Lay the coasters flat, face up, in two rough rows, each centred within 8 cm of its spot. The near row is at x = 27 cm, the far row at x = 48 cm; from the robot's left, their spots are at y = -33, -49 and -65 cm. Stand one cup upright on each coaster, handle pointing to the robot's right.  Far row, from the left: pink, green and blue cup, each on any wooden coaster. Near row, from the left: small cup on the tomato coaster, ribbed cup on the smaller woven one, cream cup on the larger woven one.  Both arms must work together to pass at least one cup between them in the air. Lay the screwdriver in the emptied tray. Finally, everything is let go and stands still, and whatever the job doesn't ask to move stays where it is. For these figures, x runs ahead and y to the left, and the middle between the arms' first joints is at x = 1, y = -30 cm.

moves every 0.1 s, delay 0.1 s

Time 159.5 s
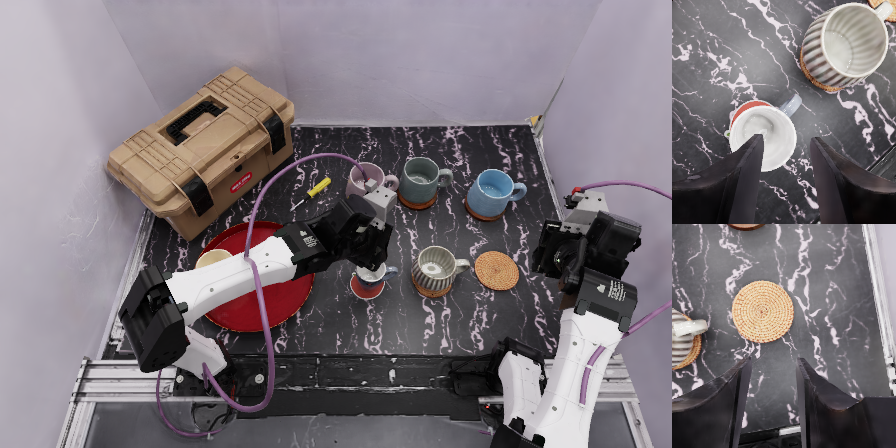C559 R599684343515564575598500480035 L514697350557565551577478441034

L402514504504472506500
L401516502502473509500
L405518498499479511500
L409522493495484513500
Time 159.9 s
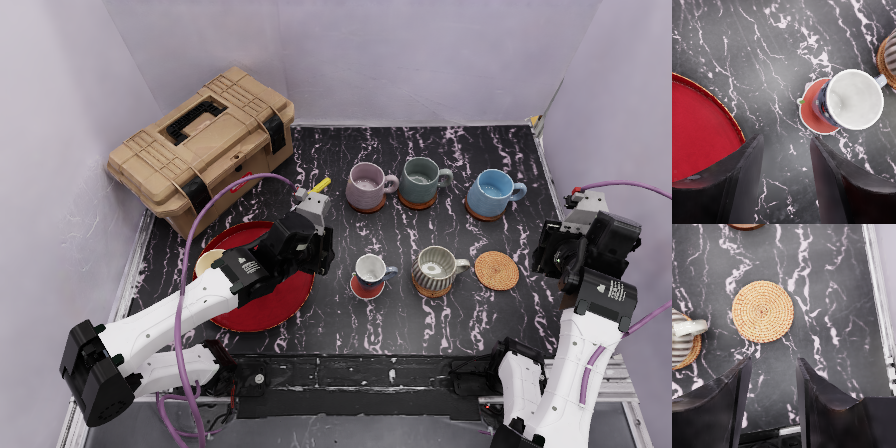C559 R599684343515564575598500480035 L485697351541560569591481462034

L410523492492485513500
L412524490490485512500
L418522491489486511500
L424521492489486509500
